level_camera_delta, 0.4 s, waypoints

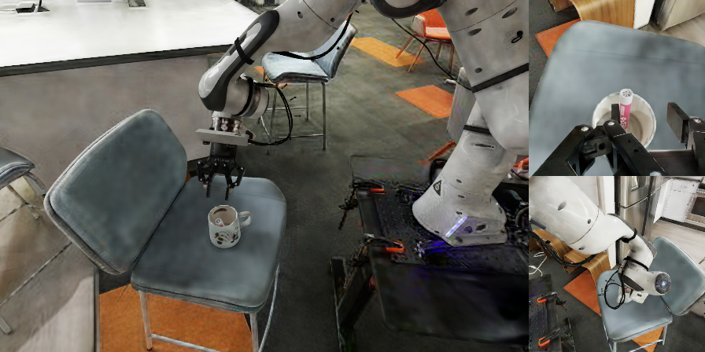R -112 579 547, -10 77 -64, -99 -3 12, 51. Camera 750, 3 67 74, 100 -4 0

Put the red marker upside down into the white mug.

R512462514500500495537
